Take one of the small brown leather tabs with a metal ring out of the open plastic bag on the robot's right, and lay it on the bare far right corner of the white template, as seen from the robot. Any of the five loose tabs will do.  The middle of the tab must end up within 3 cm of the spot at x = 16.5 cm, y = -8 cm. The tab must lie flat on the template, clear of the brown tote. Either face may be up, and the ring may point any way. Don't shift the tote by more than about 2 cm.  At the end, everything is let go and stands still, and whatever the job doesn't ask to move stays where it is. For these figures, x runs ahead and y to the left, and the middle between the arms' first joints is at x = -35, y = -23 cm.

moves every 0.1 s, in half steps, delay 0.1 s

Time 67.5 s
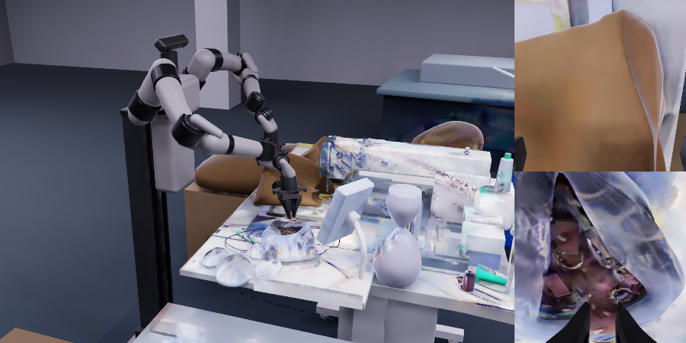C520 R530692654508598481595499533015e450607627 L516673730499600499408500538089e488586802

hold
R515500526500488500490
R531500552499476498490
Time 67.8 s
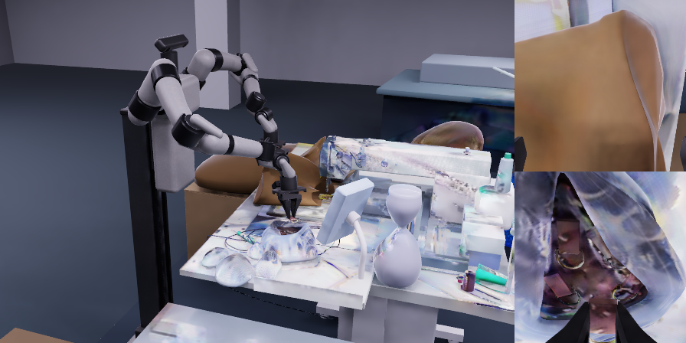C520 R530692654507598480594500533015e451607628 L516673730499600499408500538089e488586802

R531498557499474498490
R532494560500470496490
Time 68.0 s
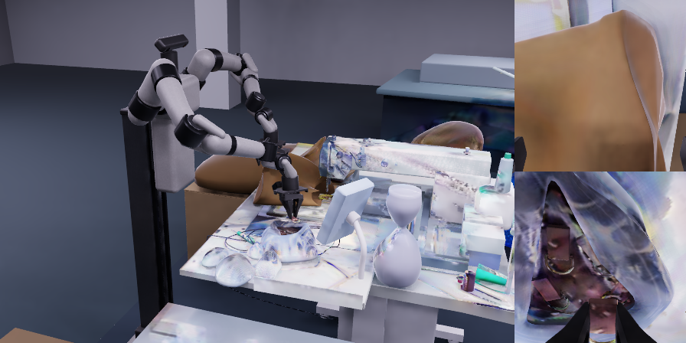C520 R532693658508598481592500540015e453608629 L516673730499600499408500538089e488586802

R536494553500466494490
R536496554500462494490
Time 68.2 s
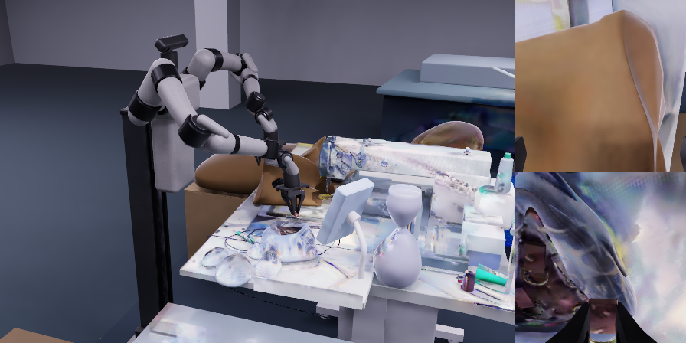C520 R535692663511598481587500549015e455608631 L516673730499600499408500538089e488586802

R536496559502460493490
R536494559502460493490
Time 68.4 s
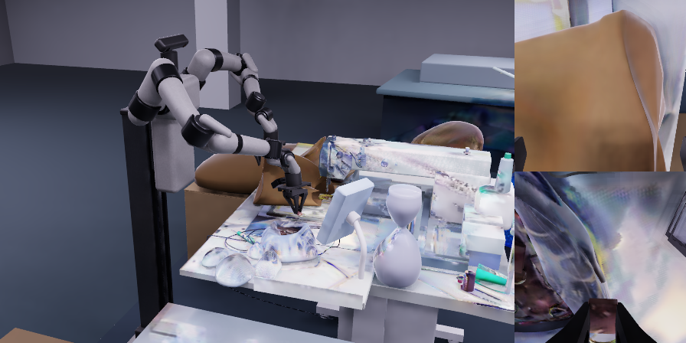C520 R537693668514598483580499559015e457608633 L516673730499600499408500538089e488586802

R534496553502460493490
R534494553502460493490
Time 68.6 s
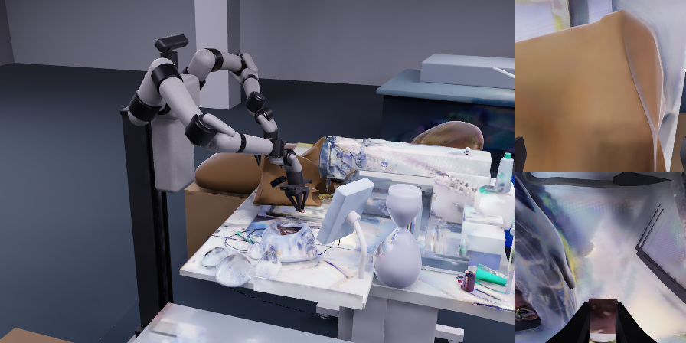C520 R540693672517597485572498570015e460608636 L516673730499600499408500538089e488586802

R535494555502460493490
R535496555502462493490
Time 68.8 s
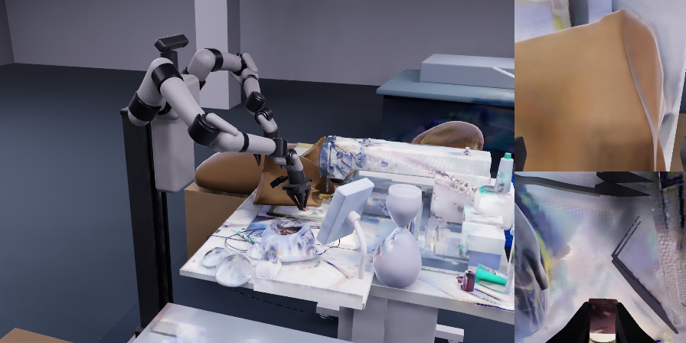C520 R542693677520597487562498579015e462609638 L516673730499600499408500538089e488586802

R535494557502462493490
R534496560502460495490
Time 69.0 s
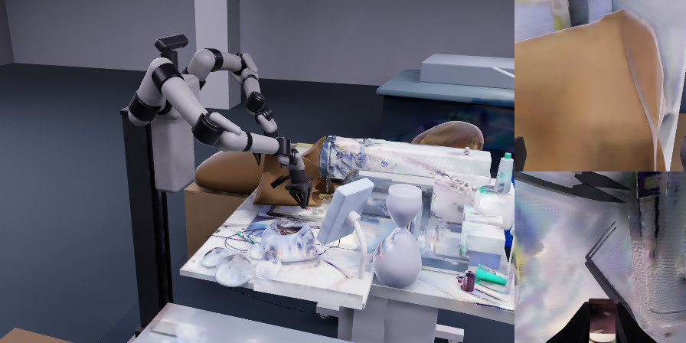C520 R545694681523597490551497586015e465609641 L516673730499600499408500538089e488586802

R535496562502460495490
R536502565503462492490
